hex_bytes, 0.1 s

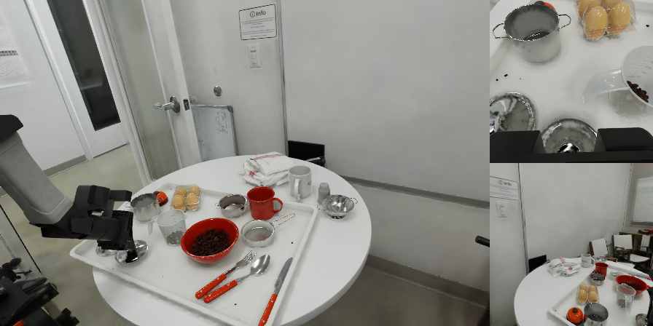R -393 512 594, 11 70 71, 98 2 -17, 13. Camera 560, -5 43 90, 99 12 0

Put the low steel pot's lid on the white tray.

7E380481E800800800FFF
